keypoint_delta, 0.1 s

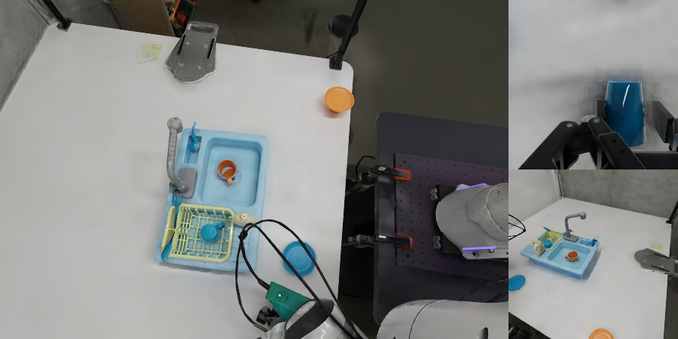R 78 808 -145, 6 99 15, 92 0 -40, 49. Camera 829, 0 95 32, 100 0 0

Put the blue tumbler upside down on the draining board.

R510494529481504448482502450
